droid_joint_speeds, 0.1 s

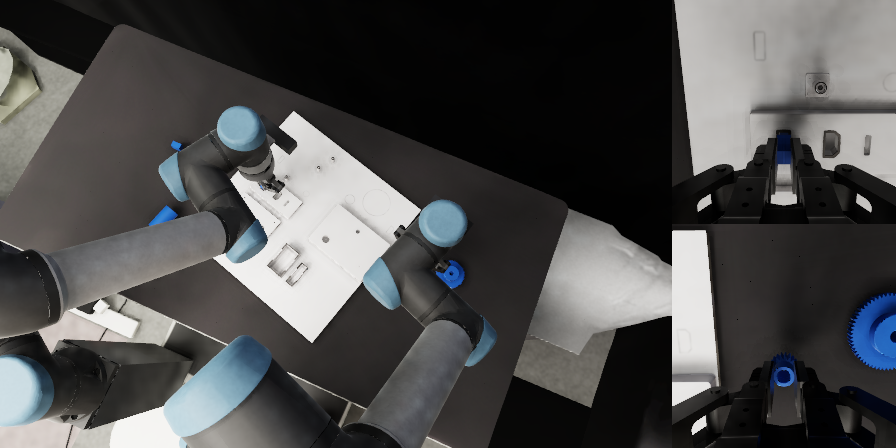R joints -202 -71 117 -136 -90 -5, 522 -314 49, 0 0 -100, -30 -95 0, 14. L joints -213 -65 109 -134 -90 -16, 548 58 44, 0 0 -100, -29 -96 0, 9. Camera 269 -231 1130, 22 9 -97, 39 -92 0

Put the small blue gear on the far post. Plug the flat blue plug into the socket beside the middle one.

[0.00, 0.00, 0.00, 0.00, 0.00, 0.00, 0.99, 0.00, 0.03, 0.01, -0.04, 0.00, 0.00, 1.00]
